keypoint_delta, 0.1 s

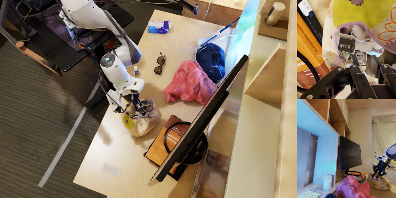R -40 1042 462, 37 89 -26, -38 40 83, 27. Camera 1138, -1 89 45, 100 1 0

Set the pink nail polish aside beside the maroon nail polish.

R508508497501497495498501502
